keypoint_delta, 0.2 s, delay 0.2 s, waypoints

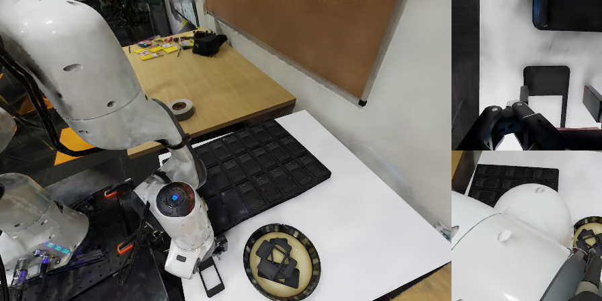R -120 674 211, 0 100 -1, 90 0 44, 63. Camera 696, -7 71 70, 100 10 0

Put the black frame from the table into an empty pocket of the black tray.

R502504474496500499504500505
